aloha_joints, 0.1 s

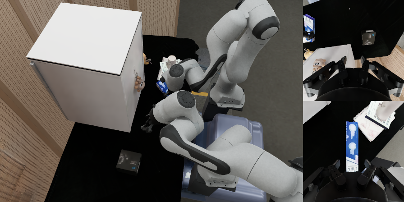R joints 8 -12 22 -166 -14 149 37, 297 -121 90, 2 -22 -97, -64 -75 16, 85. L joints -35 -62 30 -165 40 130 107, 368 220 332, 47 -5 -88, 10 99 0, 50. Camera 219 681 1317, 14 -50 -85, -97 -26 0
[-0.605, -1.089, 0.522, -2.881, 0.700, 2.267, 1.876, 0.59, 0.147, -0.205, 0.378, -2.890, -0.251, 2.592, 0.638, 1.00]

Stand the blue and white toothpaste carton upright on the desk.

[-0.606, -1.088, 0.521, -2.877, 0.698, 2.271, 1.874, 0.59, 0.147, -0.205, 0.378, -2.890, -0.251, 2.592, 0.638, 1.00]
